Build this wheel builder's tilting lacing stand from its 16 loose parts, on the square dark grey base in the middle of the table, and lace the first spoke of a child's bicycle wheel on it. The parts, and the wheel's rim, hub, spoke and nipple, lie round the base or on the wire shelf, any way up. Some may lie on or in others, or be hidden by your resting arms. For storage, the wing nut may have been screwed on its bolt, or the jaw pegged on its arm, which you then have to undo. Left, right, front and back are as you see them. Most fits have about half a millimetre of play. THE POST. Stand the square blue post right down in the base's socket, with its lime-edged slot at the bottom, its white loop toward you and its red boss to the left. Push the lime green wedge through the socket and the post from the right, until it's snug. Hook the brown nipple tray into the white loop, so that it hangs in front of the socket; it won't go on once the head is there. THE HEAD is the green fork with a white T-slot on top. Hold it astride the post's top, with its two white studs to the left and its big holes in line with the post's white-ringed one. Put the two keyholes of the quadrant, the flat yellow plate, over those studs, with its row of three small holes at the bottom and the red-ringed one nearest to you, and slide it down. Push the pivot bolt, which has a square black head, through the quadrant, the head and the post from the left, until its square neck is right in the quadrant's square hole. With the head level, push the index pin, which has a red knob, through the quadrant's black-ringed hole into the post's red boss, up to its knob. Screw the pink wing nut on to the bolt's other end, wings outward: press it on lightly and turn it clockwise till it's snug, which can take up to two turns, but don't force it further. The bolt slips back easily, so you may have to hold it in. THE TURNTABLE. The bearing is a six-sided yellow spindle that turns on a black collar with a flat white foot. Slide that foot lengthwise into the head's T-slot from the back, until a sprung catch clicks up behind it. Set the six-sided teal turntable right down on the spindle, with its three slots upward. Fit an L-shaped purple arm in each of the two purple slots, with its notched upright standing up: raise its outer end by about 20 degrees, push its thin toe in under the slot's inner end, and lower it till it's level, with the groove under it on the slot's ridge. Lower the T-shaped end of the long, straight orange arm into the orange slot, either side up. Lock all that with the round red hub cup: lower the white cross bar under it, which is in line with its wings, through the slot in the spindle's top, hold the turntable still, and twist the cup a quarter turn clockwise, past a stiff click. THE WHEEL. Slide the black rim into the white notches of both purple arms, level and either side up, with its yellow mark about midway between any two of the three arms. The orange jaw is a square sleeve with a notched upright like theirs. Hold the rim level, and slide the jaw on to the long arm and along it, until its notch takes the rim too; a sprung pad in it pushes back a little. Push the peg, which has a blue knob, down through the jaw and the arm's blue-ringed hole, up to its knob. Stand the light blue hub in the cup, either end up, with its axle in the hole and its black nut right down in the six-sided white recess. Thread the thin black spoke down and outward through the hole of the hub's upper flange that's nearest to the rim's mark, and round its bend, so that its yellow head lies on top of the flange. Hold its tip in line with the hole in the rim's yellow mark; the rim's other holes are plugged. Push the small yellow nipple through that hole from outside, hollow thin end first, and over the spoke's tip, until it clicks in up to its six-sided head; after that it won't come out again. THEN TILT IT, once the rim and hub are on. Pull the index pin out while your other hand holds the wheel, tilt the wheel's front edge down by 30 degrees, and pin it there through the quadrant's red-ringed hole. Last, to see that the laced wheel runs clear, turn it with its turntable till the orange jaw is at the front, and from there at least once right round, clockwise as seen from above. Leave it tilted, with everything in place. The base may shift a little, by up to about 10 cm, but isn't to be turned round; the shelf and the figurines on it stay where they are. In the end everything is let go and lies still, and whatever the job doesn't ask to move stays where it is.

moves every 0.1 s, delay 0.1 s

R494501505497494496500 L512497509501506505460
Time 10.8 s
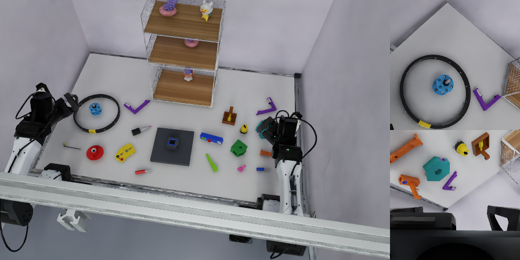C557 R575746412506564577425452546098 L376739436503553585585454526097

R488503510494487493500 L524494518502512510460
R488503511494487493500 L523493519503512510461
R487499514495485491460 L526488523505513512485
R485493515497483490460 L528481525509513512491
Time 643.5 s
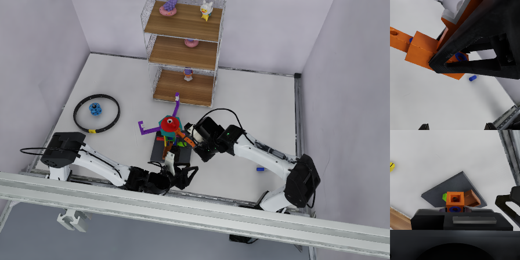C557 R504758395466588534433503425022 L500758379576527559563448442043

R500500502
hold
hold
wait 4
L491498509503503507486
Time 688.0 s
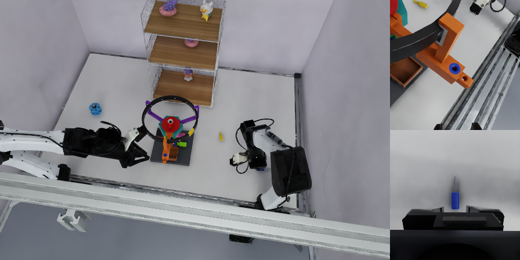C557 R567790394527596500502500400034 L458747383577562516543468416022

hold
hold
R501506503502500500500
R502511505
R503515505503500500500
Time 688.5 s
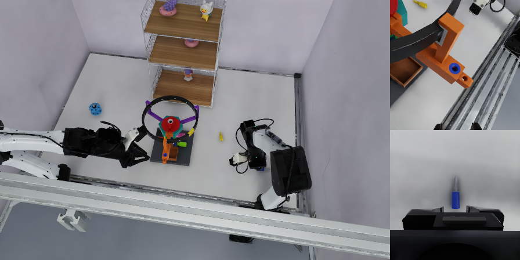C557 R567791394526597501502501400034 L458747383577562516543468416022

R503514504
R503511503
R503509502501500500500
R504509500
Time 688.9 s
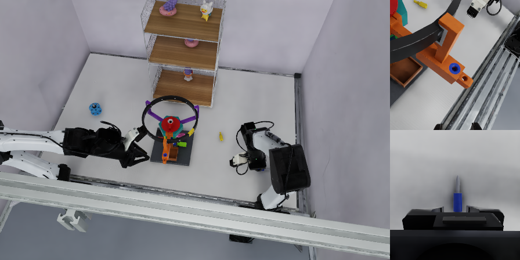C557 R568795395526597502502502400034 L458747383577562516543468416022

R504510498
R503510497499500500500
R503509498
R502507499
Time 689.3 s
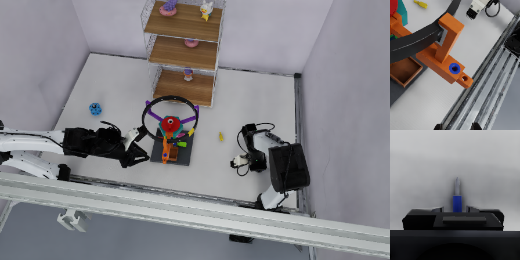C557 R569797395526597502502502400034 L458747383577562516543468416022

R501504499
R501502499
R501502498
R501502498
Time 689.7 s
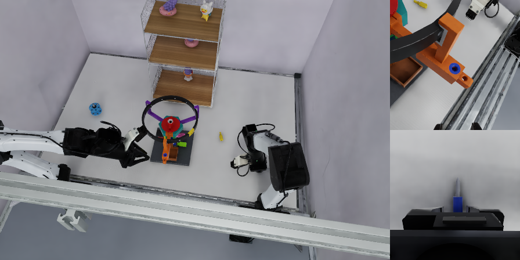C557 R569798395526597502502502400034 L458747383577562516543468416022

R501502498
R501501498
hold
hold
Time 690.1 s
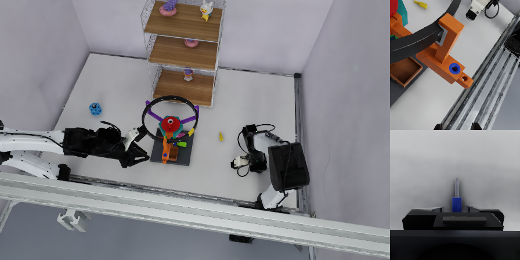C557 R569798394526597502502501400034 L458747383577562516543468416022

hold
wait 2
R501500496498501499466
R501499492496501499466
R499485495498501498482
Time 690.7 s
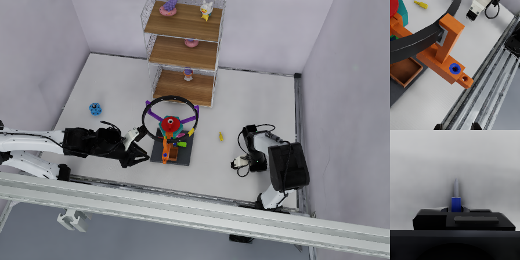C557 R569799394526597502502501400016 L458747383577562516543468416022

R496470497500501498488
R494462501502501498488
R483457512509500498488
R475460516512499498490
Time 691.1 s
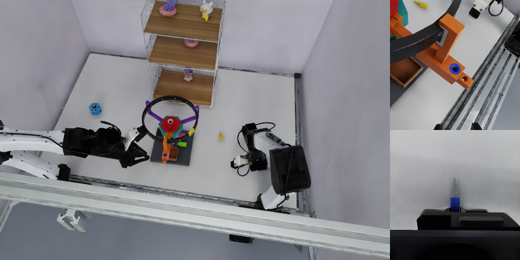C557 R568793394526597502502501400013 L458747383577562516543468416022

R469465516514498497490
R478472514512500497490
R477472513514501498490
R474470512516502500490
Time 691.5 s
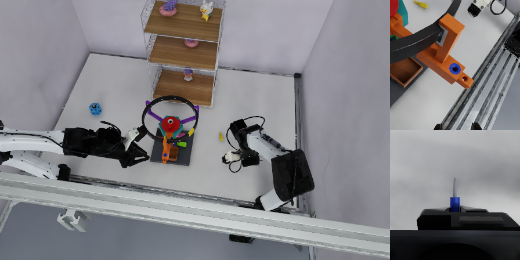C557 R558786397525596513508511401013 L458747383577562516543468416022

R466467513518501500490
R472471512516501501490
R473470510515502502490
R472470507515502504490
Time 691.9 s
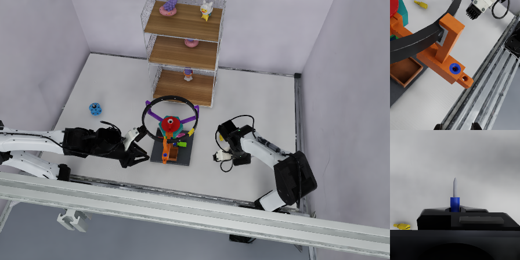C557 R549780399523594525512522403013 L458747383577562516543468416022

R464465507517499505490
R470469507515500505490
R472469504515501506490
R471468501515501507490
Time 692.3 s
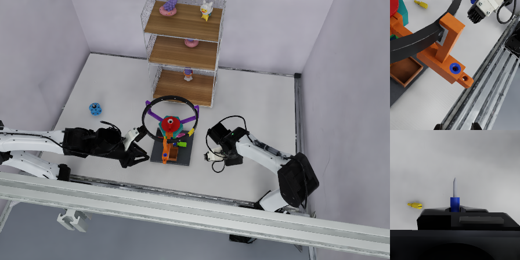C557 R539775399518592535515532407013 L458747383577562516544468416022

R464464498516499509490
R470467500514500508490
R472467499514501510490
R472467496513502510490
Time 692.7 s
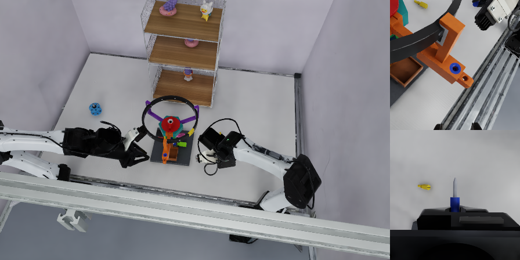C557 R529769396510589544517542411013 L458747383577562516544468416022

R466463492514500512490
R471466495512500511490
R474465493512501513490
R475465490511502514490
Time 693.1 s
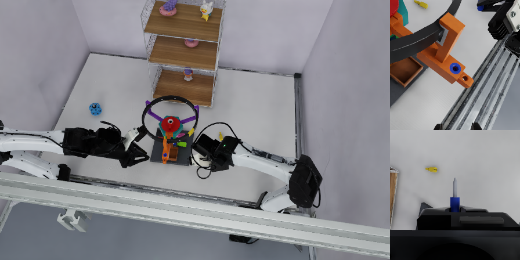C557 R521764392501587550518549414013 L458747383577562516544468416022

R469460485512500516490
R474464490510501514490
R476464489509501515490
R477464486509501515490
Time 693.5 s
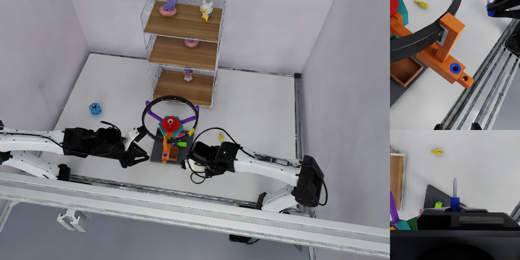C557 R512758386489583554516555418013 L458747383577562516544468416022

R472460479509499517490
R477463484508500516490
R480463485506501517490
R481462483505501518490
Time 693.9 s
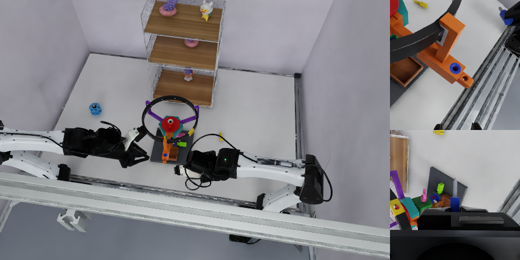C557 R506752379478580556515560421013 L458747383577562516544468416022

R476458476505499520490
R479462481505500518490
R478463486503503522490
R474463488502506526490
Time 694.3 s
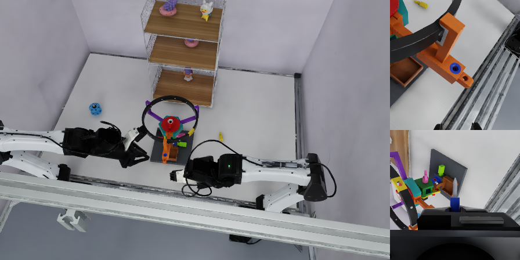C557 R500747371466576555513562422013 L458747383577562516544468416022

R468464494501510531490
R462466500499513535490
R463470511498517536490
R465474517497518535490
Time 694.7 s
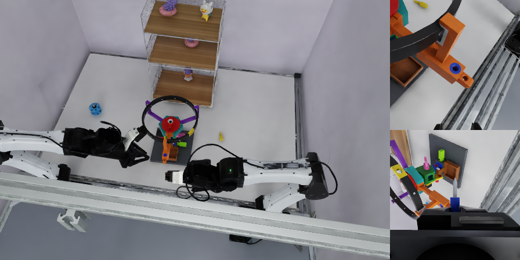C557 R494743368455570555498561421013 L458747383577562516544468416022

R468480520497519533490
R469482521497519532490
R470480521496518533490
R471479521496518534490
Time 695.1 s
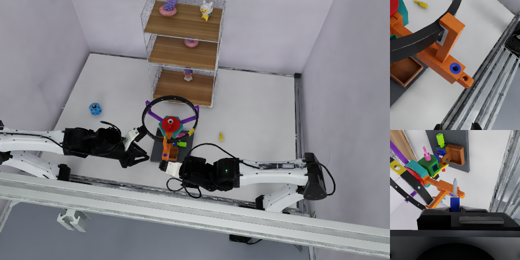C557 R486741371448561559473554420013 L458747383577562516544468416022

R474477522496518534490
R476477522496517534490
R478477522496517534490
R481476523496517534490
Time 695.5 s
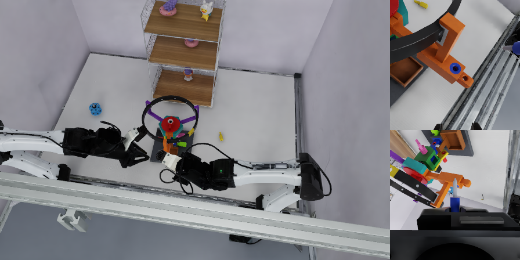C557 R480740376443552563452541423013 L458747383577562516544468416022

R482474522496516536490
R483472522496516537490
R485474522496515537490
R486476522496514536490
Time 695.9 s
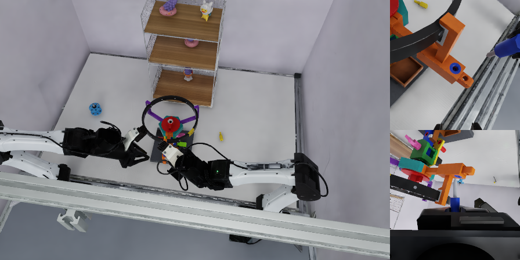C557 R475739382439540569433521429013 L458747383577562516544468416022

R491478516497511529490
R494482511499509522490
R496484507500507517490
R498489506500506513490
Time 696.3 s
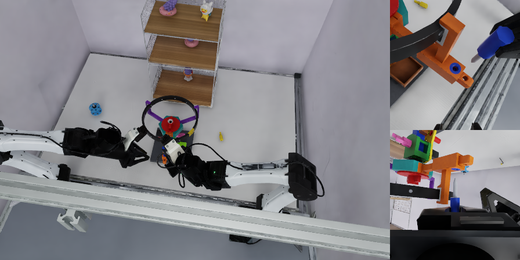C557 R473738385438532572426508433013 L458747383577562516544468416022

R499494506500505511490
R499495506500505510490
R499495506500505510490
R499493506500504509490
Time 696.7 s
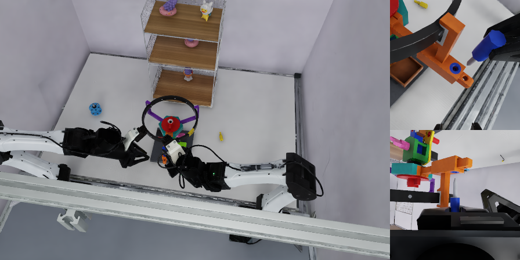C557 R473740386438532572426506433013 L458747383577562516544468416022

R499491505501504509490
R499488505501504508490
R499487504501504508490
R499487504501504508490
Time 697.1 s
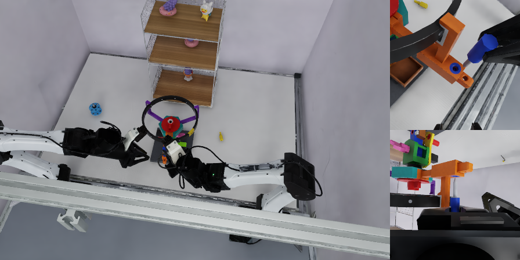C557 R473741386438531572425505434013 L458747383577562516544468416022

R499486504501504508490
R499488503501503507490
R499491502500502505490
R499495501500501503490
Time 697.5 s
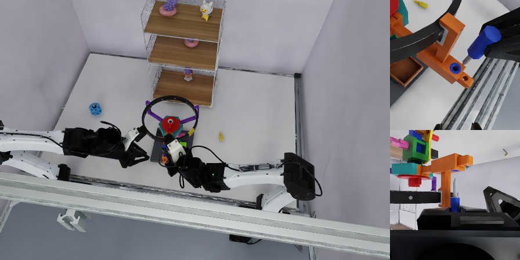C557 R473739387439527574423501436013 L458747383577562516544468416022

R499497500
R499498500
hold
hold
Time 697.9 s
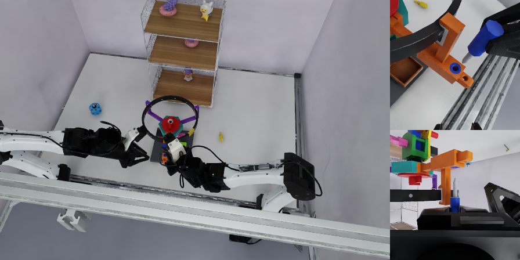C557 R473738387439527575423500437013 L458747383577562516544468416022

R498501500
R498504501499499498490
R497506502
R497506503
R497506502499500498490
R498507500
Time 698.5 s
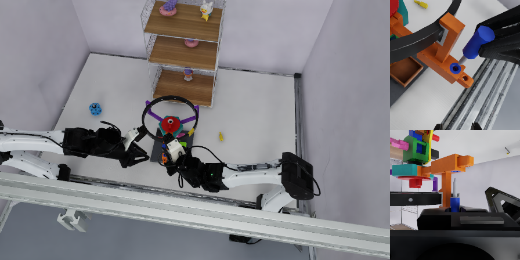C557 R472740388440528575422501437013 L458747383577562516544468416022

R498504499
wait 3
R499501499
R499502499
R499503499
R499504499
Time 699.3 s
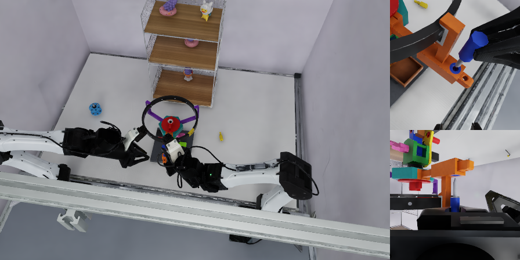C557 R472741388440529575422501437013 L458747383577562516544468416022

R499506499
R499507499499499500490
R500509499
R500512499500499500490
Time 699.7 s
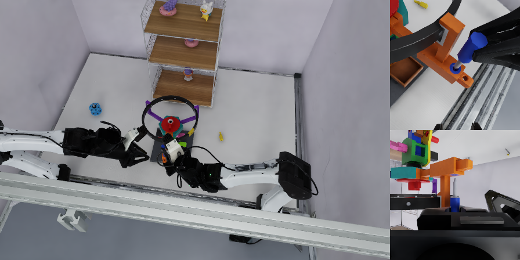C557 R471741388440528575422501437013 L458747383577562516544468416022

R501515499
R501517499501499498490
R501513499
R501509499
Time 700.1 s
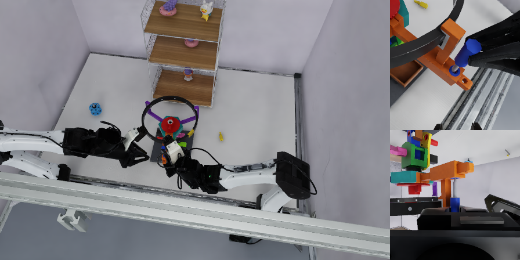C557 R471744388440527575422500437013 L458747383577562516544468416022

R502508499
R502509499500499497490
R502509499500499496490
R502509499500499496490
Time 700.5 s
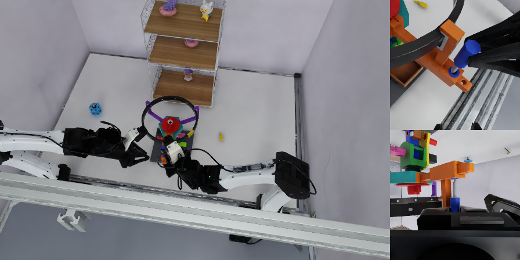C557 R471744388439526575422499437013 L458747383577562516544468416022

R502508499500499497490
R502508499500499497490
R501506499
R501504500
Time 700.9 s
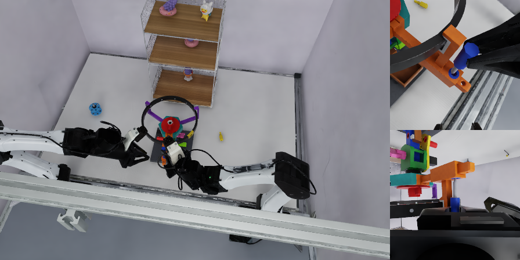C557 R471745388439527575422500437013 L458747383577562516544468416022

R501503500
R501503501
R501503501
R501503500
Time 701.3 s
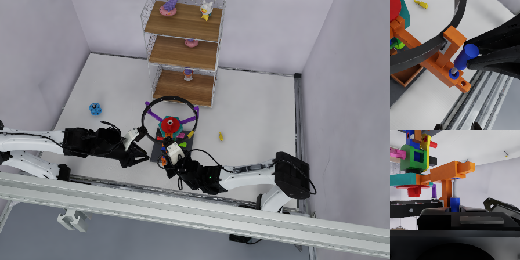C557 R471745388439527574423500437013 L458747383577562516544468416022

R501503501
R501503501
R501503501
R501503501
R501503501
R501502501
R501502501
R501502501
R501502501
hold
R501498501
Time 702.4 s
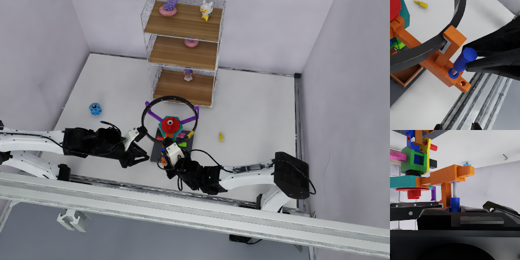C557 R471746388439529574423502436013 L458747383577562516544468416022

R501497501
R501497501
R502500501504501499490
R502502501507501497490
R502506499508501495490
R501507498509500495490
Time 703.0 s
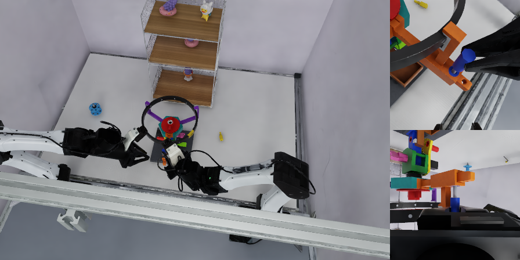C557 R472748388440529574424505436013 L458747383577562516544468416022

R500503498506501498490
R501503499504501499490
R501505501503502499490
R502507501503502499490
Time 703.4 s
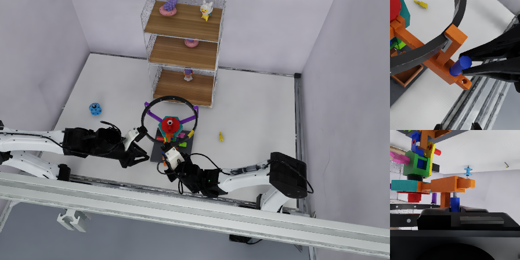C557 R472751387440528575425510435013 L458747383577562516544468416022

R503509501502502498490
R504511501502502497490
R504512502502502497490
R504515502501502497490
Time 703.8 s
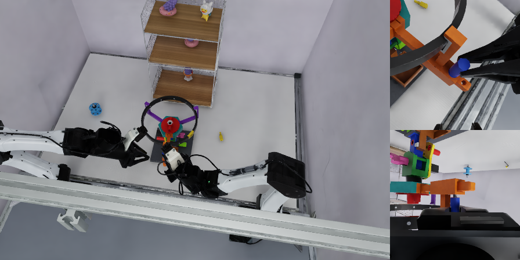C557 R472752387439527575425510435013 L458747383577562516544468416022

R505517502501502496490
R506520502501503494490
R506517502501502495490
R506516502500503494490
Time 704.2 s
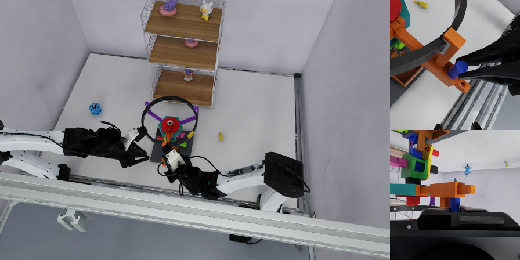C557 R471753387438525575425509435013 L458747383577562516544468416022

R507516502500503494490
R507516502500503493490
R507516502500503493490
R507516502500503493490
R507516502500503493490
R507516502500503493490
R507516502500503493490
R506514501499502494490 L492500513503496502540
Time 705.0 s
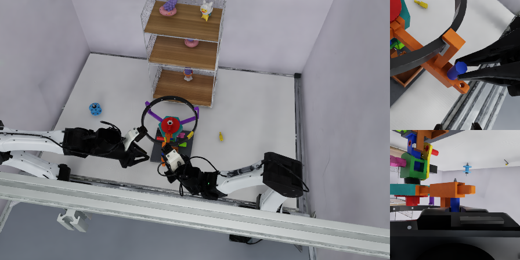C557 R471753387438524575425509435013 L458747383577562516544468416022

R504511501498501495490 L483501526505492505540
R503509500497500496490 L475502536507489507540
R503508500497500497490 L476502535507489506517
R501504500497500498490 L473502534508490507511
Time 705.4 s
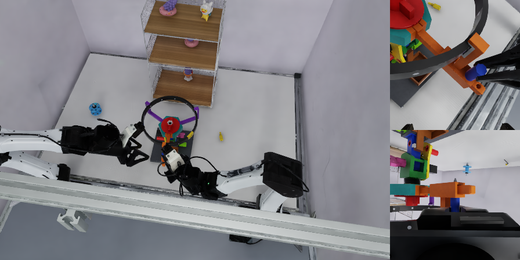C557 R471753387438524575425509435013 L454747389574563523550471419071

R500500500497500499490 L470503533508490508500
R500497500496499500490 L465504538508488510500
R499496500497499501490 L470505530506490509500
R499497500497499501490 L469506529505489509500
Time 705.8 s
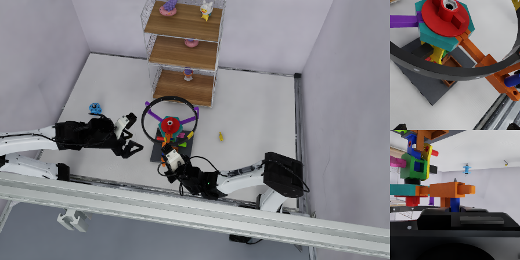C557 R471753387438525574425508435013 L446746399568564535560478423077

R499497500 L468505530504487509500
R499497501 L465504534504484508500
R499497500 L465506538502480508500
R499497500 L468507539499477507500
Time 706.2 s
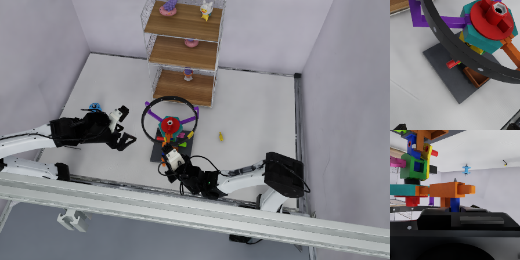C557 R471753387438525574425508434013 L438747407559567545571483432077

R499497500 L473511539496475506500
R499498500 L479512538493473505500
R499498500 L483510536493472503500
L484507536494472501500
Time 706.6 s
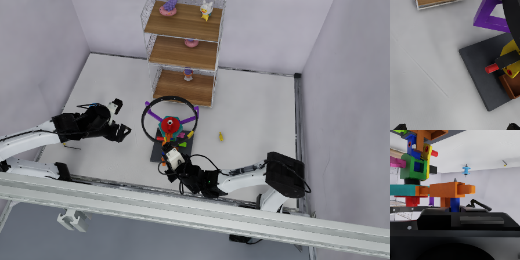C557 R471752387438526574425507434013 L430752418542573554586487451077

L481507535495471501500
L479508535495471501500
L478509535495470502500
L477510535495470502500
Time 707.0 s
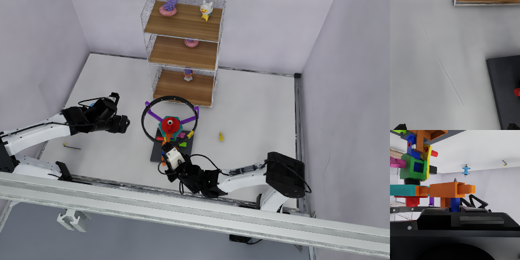C557 R471752388438527574425507434013 L425756428526578558596487475077

L474510534496470502500
L472511532497470502500
L470511531498470502500
L470511530498470503500
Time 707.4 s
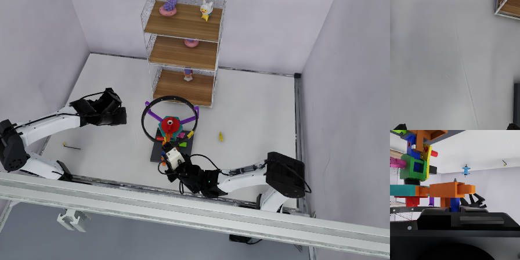C557 R471752388438527574425507434013 L419761437508581558599488503077

L468511530499470503500
L467511529499470504500
L464512527499470504500
L463512526499470505500
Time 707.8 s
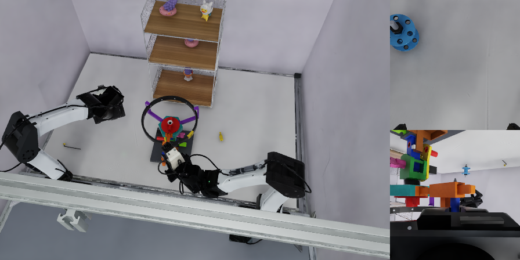C557 R471752388438527573425506434013 L411767445491583555595491530077

L462514526500471505500
L464513524501474506500
L471509518501480505500
L476507514501484505500
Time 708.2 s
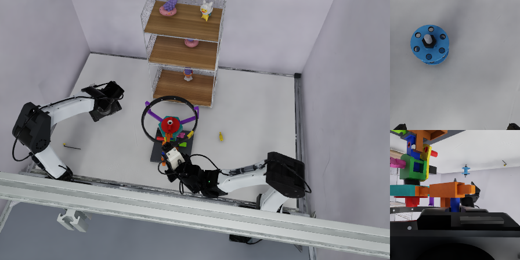C557 R471752387438527573425506434013 L401773452475584548585495553077

L479506512501488504500
L480506511501490504500
L481507510501491504500
L484505510501492504500
